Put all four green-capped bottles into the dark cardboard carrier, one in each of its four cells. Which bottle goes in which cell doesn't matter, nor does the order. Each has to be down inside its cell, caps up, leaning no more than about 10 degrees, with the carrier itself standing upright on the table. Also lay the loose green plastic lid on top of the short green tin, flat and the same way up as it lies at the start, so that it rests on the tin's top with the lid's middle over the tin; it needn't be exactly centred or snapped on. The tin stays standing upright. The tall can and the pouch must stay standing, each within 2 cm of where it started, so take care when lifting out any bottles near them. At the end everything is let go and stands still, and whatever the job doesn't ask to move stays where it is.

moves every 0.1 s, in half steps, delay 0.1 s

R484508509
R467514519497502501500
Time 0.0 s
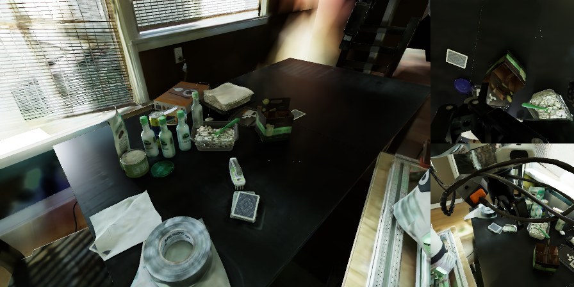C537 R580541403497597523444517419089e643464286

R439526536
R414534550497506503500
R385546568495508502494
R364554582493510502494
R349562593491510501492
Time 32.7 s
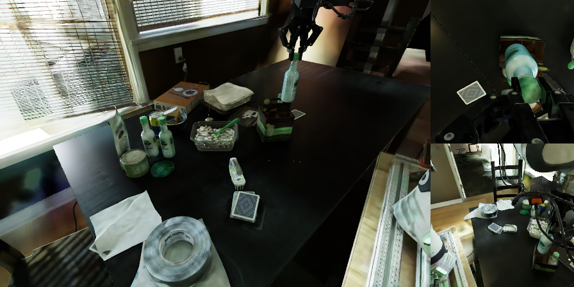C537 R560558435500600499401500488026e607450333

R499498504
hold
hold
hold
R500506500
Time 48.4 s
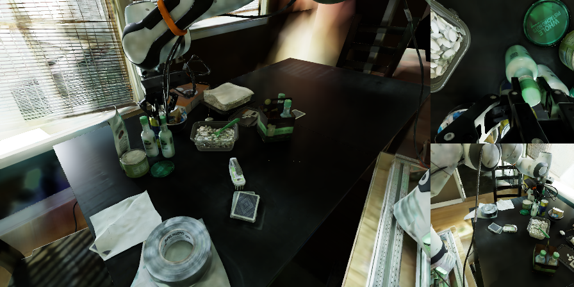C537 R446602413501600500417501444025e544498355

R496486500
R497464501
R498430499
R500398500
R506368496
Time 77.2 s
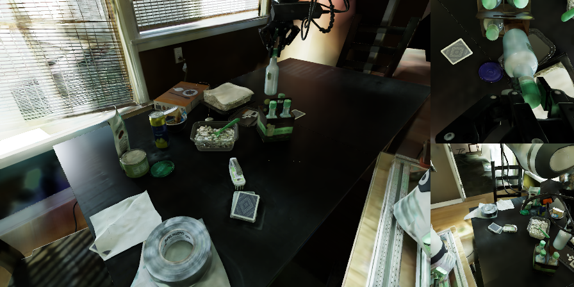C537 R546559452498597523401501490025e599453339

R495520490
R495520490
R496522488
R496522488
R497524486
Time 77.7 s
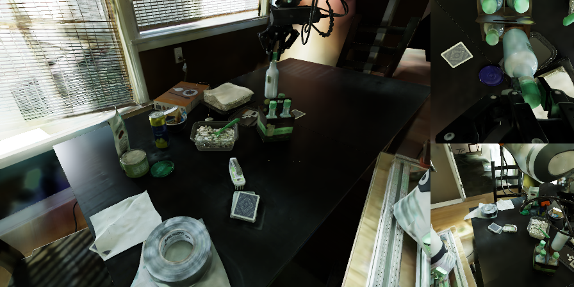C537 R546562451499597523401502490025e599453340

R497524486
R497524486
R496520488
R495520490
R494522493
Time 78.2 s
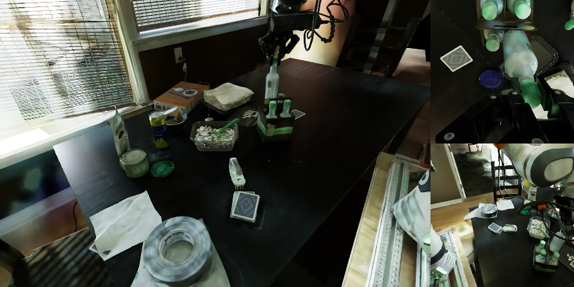C537 R546566449499597523401502490025e598453340

R496524494
R495526496
R495526496
R495524496
R497524497
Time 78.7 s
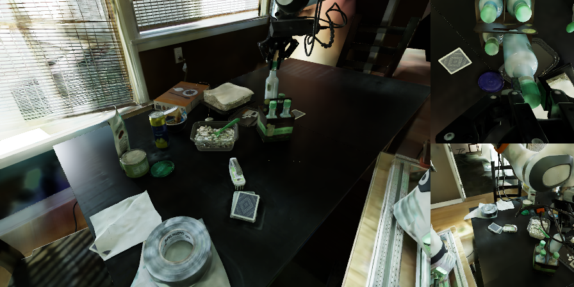C537 R546569449499597523401502490025e597453342

R497524497
R497524497
R497524497
R497524497
R500524496
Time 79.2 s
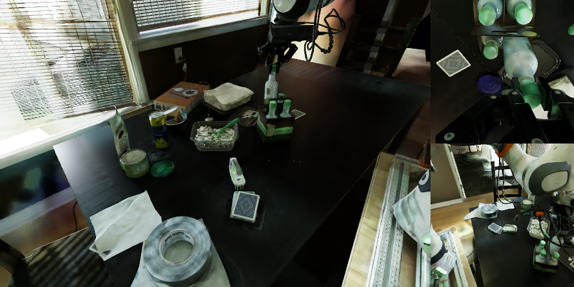C537 R546573449499597523401502490025e596454343

R500524496
R500524496
R500520496
R499520497
R497522497
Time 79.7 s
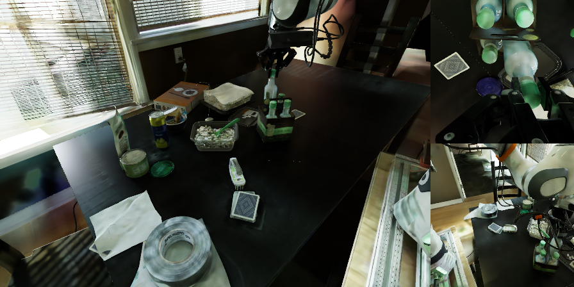C537 R546577449499597523401502490025e595455345

R497522497
R497524497
R495524496
R495524496
R495524496
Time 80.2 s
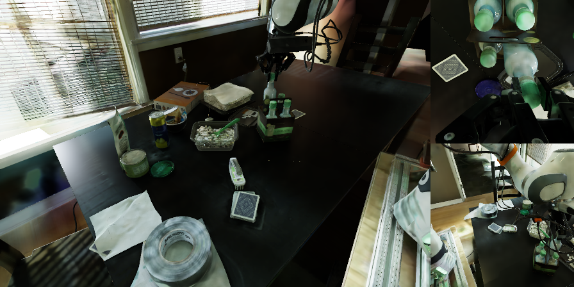C537 R545580449499597523401502490025e594456347

R493522495
R493522495
R493522495
R491522494
R491522494
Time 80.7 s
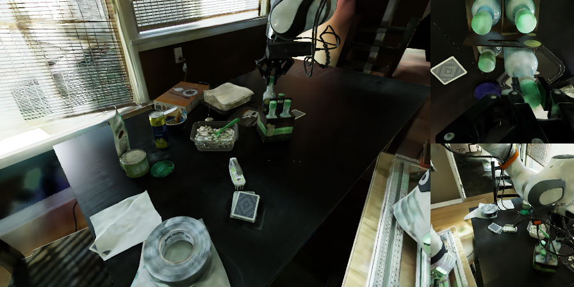C537 R545584449499597523401502490025e592457349

R491522494
R491522494
R491520494
R491520494
R491520494
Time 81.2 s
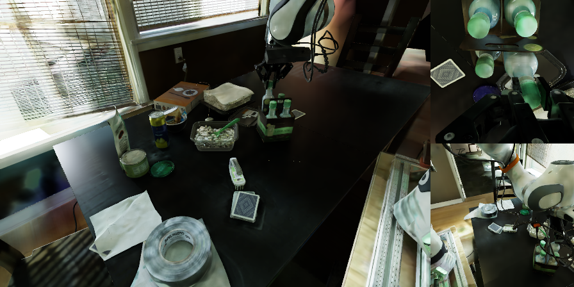C537 R544588449499597523401502490025e591458351

R491520494
R493522495
R493522495
R493522495
R494522493
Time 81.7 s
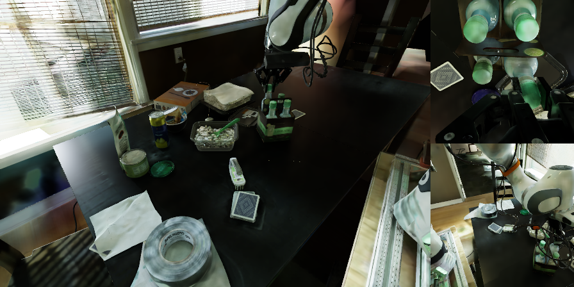C537 R544591449499597523401502490025e589460353

R494522493
R496520494
R496520494
R496520494
R496520494
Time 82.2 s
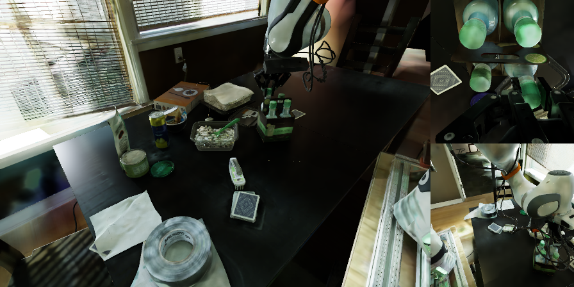C537 R544595449499597523401502490025e588461355

R496516494
R496516494
R495516496
R497518497
R497520497
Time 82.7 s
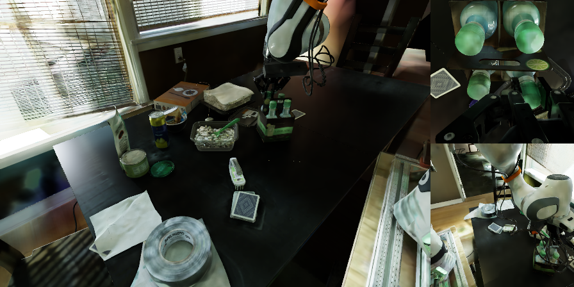C537 R544598449499597523401501490025e587462356

R497520497
R497520497
R497520497
R497520497
R497522497
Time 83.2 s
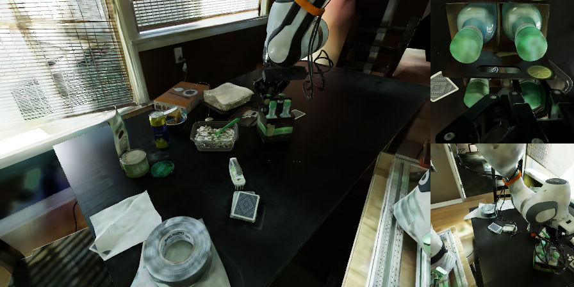C537 R544601449499597523401501490025e586463358

R499528497
R500500500500500500490
hold
hold
hold
hold
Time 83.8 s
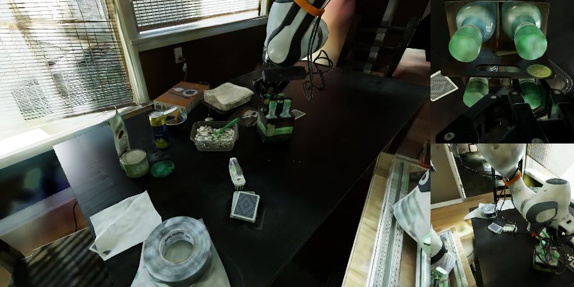C537 R543601450499597523401501490025e585464358

hold
R501500498500500500519
R501500498500500500519
R501500498500500500519
R501500498500500500511
hold
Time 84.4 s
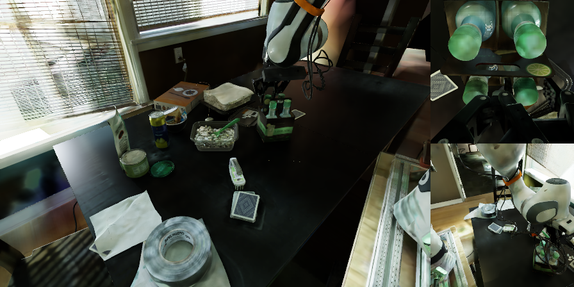C537 R543601450499597523401501490044e585464358

R501502496
R501502496
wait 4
R503502497
R501478496
R501456498
R496422494
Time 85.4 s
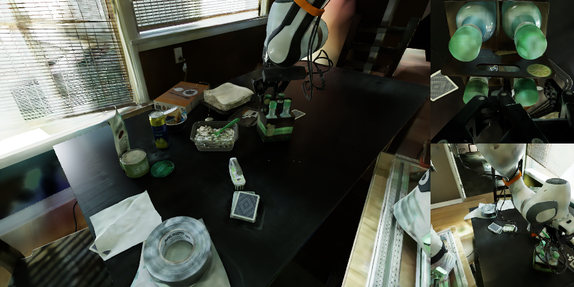C537 R543601450499597523401501490044e586463357

R492394493
R462404472498488499500
R435424453496478499500
R397472429493466497509
R373510413491458496509
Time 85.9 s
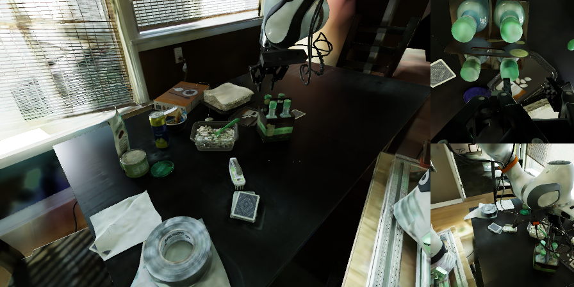C537 R536587445498598522402502481046e588459350

R359534406489454496513
R354546408490454494505
R353552416490454494510
R350554422490452494505
R347554425490452494511
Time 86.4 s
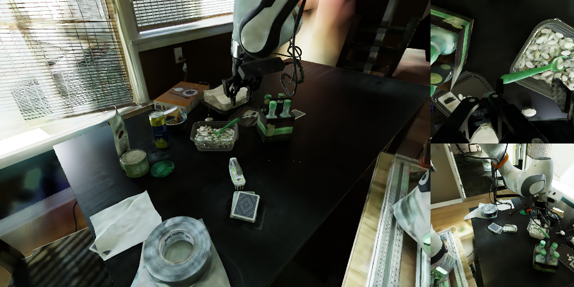C537 R512593426496599516410504456061e581461349

R346554426490452494506
R343554425490452494510
R343556425490452494505
R340556426490452494510
R340556426490454494505
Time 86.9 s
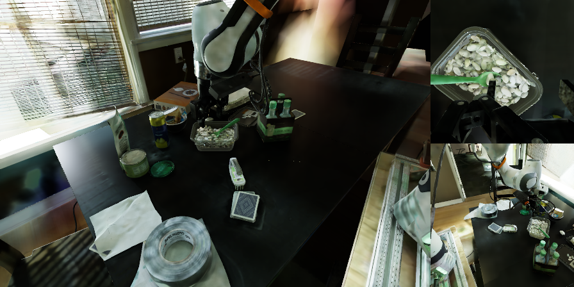C537 R483603406497600508431504428075e567470352

R342560431490454494509
R347562435491454494505
R369572450493458497509
R389578465493462497500
R416586484496474499500
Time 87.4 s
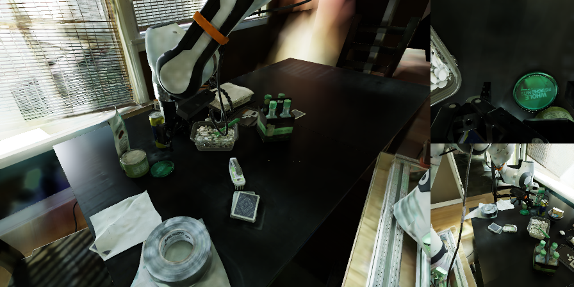C537 R459614390500600501454501411089e553484353

R435588496498486499500
R451590504500494500500
R462590509
R469576514
R474562518
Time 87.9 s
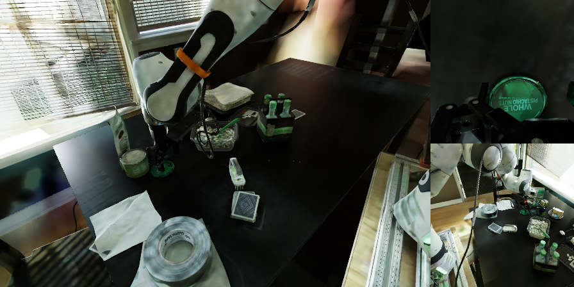C537 R453630386502600498460499409089e545497355

R477538521
R477520521505500504500
R479508520505498504500
R480502518505498504500
R484502518505498504500
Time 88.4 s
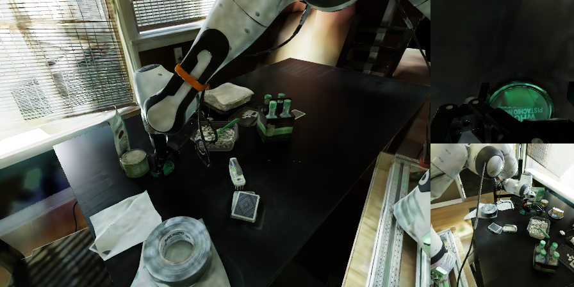C537 R452635387502600498460499408089e543502356

R487504516505500504500
R488504515
R492506510
R493504506
R497502501
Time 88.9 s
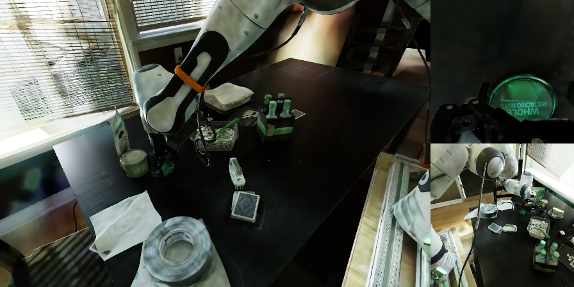C537 R450635389501600500461500408089e543503356

hold
hold
hold
hold
hold
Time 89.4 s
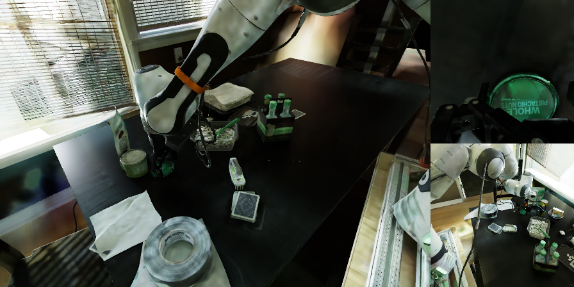C537 R450635389500600500460500408089e543504356

R504502501
R505508504
R504510506
R504516506
R502520505
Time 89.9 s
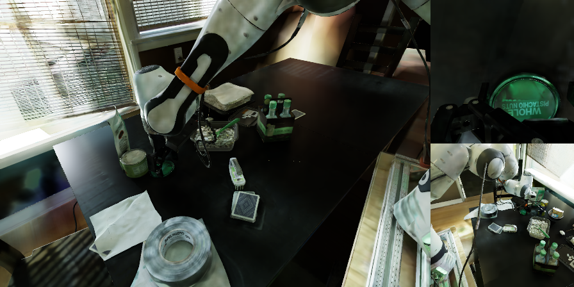C537 R450636389501600500460500409089e543504357

R500520504
R499520504
R499518504
R499518504
R499520504
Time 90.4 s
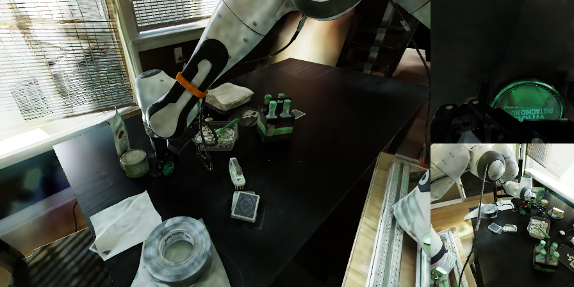C537 R451639389501600500460500409089e542506357

R499520504
R496520505
R496520505
R497524503
R499528502
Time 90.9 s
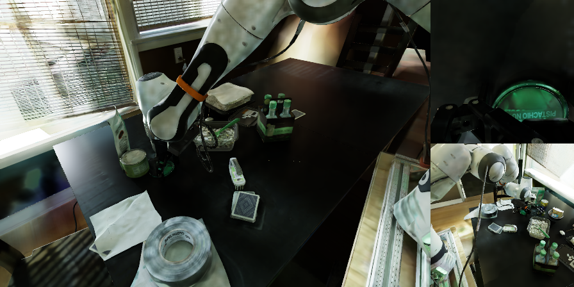C537 R450640390500600500459500409089e542507357

R500500500
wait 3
R497504501500486500500
R492508503498472499500
R493506502498476499500
R496506500498486499500
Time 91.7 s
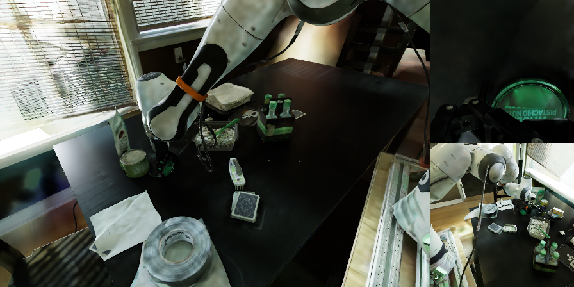C537 R450640390500600501466501406089e542508357

R499504497496492499500
R501504498496494499500
R501502498496494499500
R501502496496494499500
R501502496496494499500
R501502496496494499500
R501502496496494499500
hold
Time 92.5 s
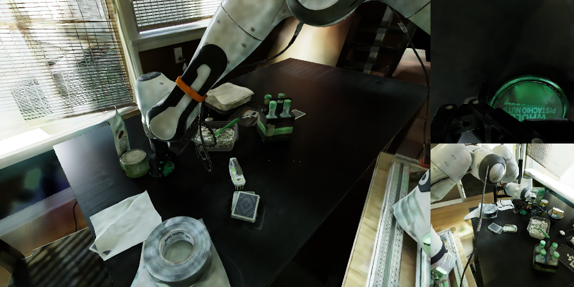C537 R449640390499600501468501405089e542508357

hold
hold
hold
hold
hold
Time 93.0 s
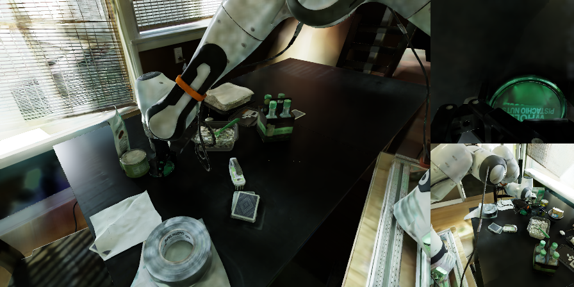C537 R449640390500600500470500405089e542509358

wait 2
R500500500
R500500500501502498494
R500500500501502498494
R500500500500502500460
R501504496500502500460
R501504496500502500460
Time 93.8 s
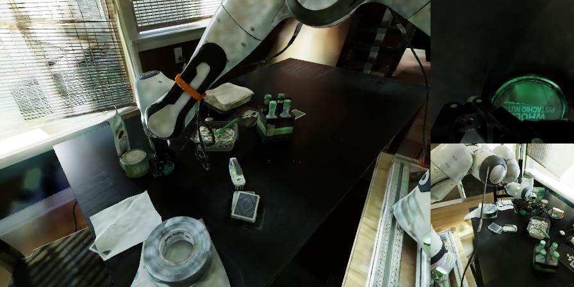C537 R449640391501600500470500405084e542508358

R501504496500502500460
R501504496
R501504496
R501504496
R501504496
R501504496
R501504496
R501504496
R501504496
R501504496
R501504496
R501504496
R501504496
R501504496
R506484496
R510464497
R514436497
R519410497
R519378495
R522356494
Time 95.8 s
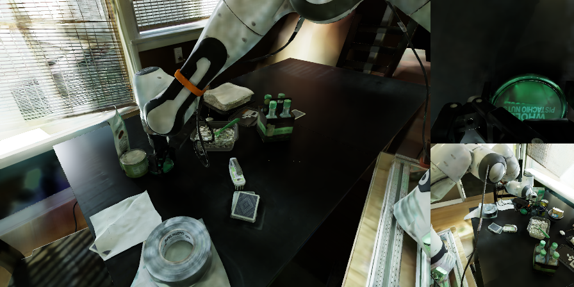C537 R449636391500600500470500405084e543506358

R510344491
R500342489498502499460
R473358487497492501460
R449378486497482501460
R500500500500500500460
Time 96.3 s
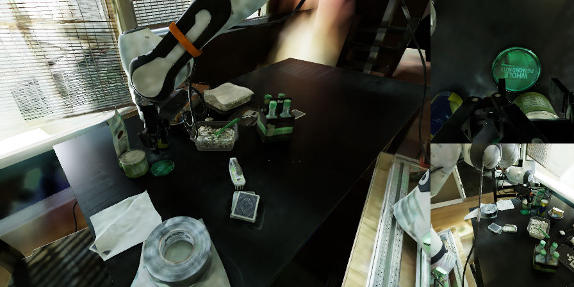C537 R445609391501600501473501404044e547494355

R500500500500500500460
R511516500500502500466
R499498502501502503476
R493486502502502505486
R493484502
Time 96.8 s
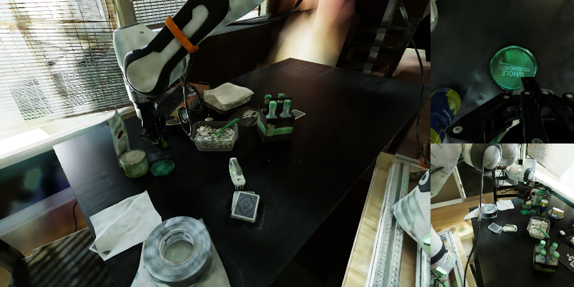C537 R446611391503600500473501404000e547494355

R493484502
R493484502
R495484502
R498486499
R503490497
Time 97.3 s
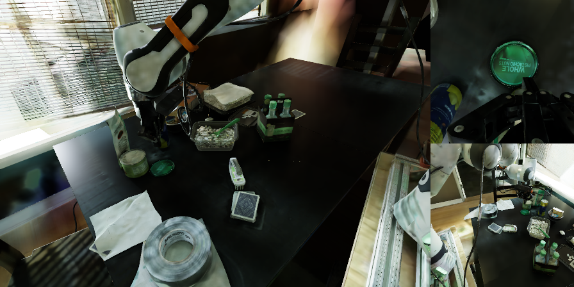C537 R445610391501600501473501404000e547494355

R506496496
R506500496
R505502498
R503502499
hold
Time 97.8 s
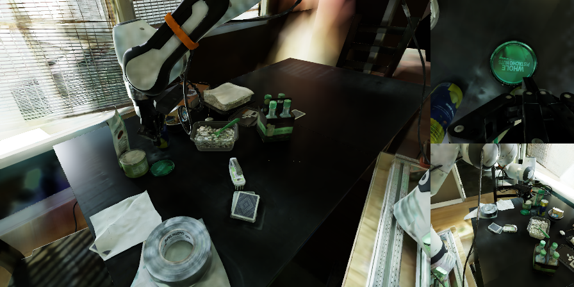C537 R445609391501600502472502404000e547493354

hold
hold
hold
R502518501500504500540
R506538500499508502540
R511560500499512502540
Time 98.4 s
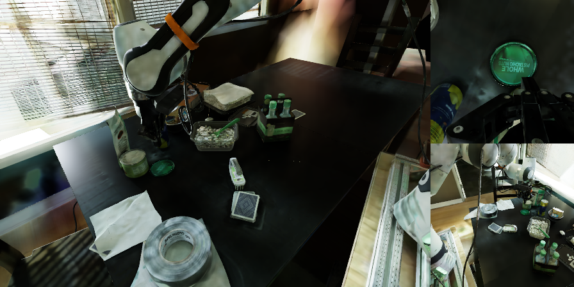C537 R446610391500600501472501404012e547493354

R512574498499514502540
R512584498499516502540
R507586498499514502540
R505586498499514502540
R503584497499514502538
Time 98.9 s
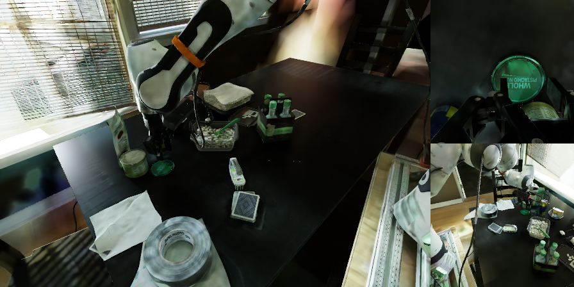C537 R450623391499600501464501407060e546496355

R501574498499512502528
R499562497499510502519
R494542498499508502509
R492526499
R490516498
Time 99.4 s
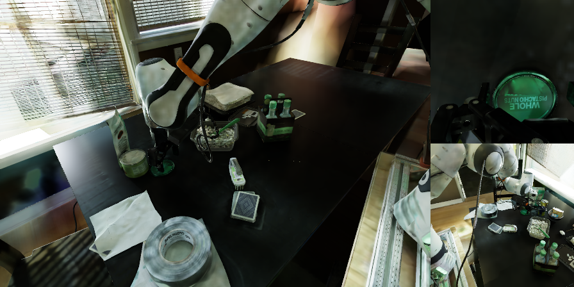C537 R451631391499600501459500409088e544500356

R490512498
R490512498
R490512498
R491512501
R490508503
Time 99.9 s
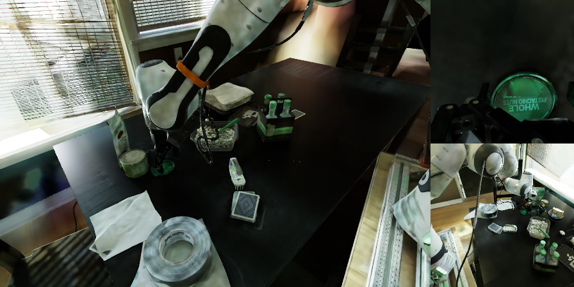C537 R451633390499600500458500409088e544501356

R491504505
R494500504
R499498504
hold
hold
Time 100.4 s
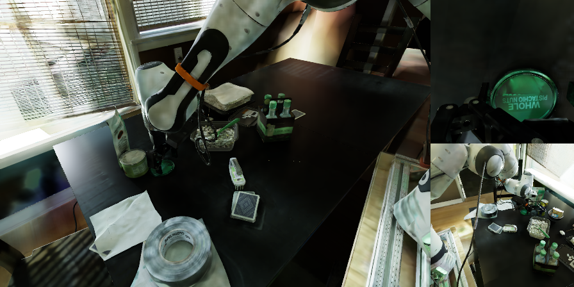C537 R450633391498600501458500409088e543502356

hold
hold
hold
hold
hold
R504500500
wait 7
R497504501
R493508502
R490512503
R490518503
R488522502
R488520502
